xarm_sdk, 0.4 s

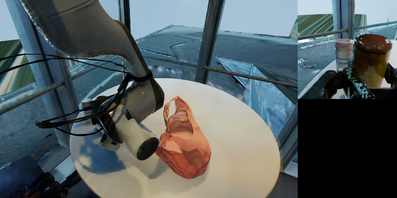R 471 132 114, 25 95 -21, 97 -25 0, 50. Camera 163 -389 525, 64 56 -53, 67 -75 1
arm.set_servo_cartesian([471.5, 131.5, 114.3, -179.8, -77.8, 75.1])
arm.set_gripper_position(484)

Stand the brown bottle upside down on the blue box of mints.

arm.set_servo_cartesian([472.1, 130.8, 99.2, -181.3, -78.3, 76.0])
arm.set_gripper_position(91)
